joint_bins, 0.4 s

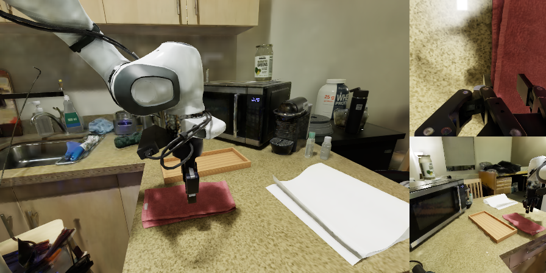R joints -13 -9 -1 -152 0 143 17, 407 -101 75, 0 0 -100, 49 87 0, 37. Camera 165 -434 375, 62 71 -33, 74 -67 -3

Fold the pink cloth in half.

128 148 127 124 129 152 127 107
